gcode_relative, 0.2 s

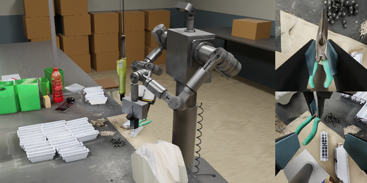R 361 104 141, 42 48 -77, 75 -66 0, 82. L 426 200 98, 1 0 -100, 44 -90 1, 19. Camera 942 1678 871, -32 -88 -34, -94 34 0

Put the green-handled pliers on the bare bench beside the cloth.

T1 G91 G1 X0.0 Y0.0 Z0.0 A0.0 B0.0 C0.0 S81.7
T2 G91 G1 X-1.7 Y-17.9 Z1.2 A0.1 B-0.1 C10.2 S0.0
